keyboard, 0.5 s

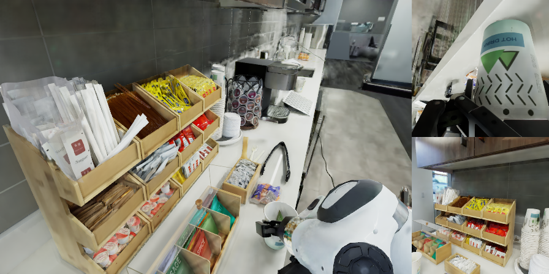R 214 498 429, 3 65 76, -100 6 -1, 81. Camera 571, 1 48 88, 100 -3 0

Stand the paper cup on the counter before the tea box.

> a1
